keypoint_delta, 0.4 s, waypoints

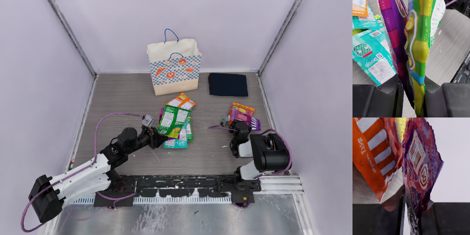R 378 905 480, 34 38 86, 24 -92 31, 11. L -70 789 354, 78 27 56, 62 -36 -69, 16. Camera 972, -2 87 50, 100 2 0

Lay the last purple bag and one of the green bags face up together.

R503500502502484506496504499 L501480505488505516511472498
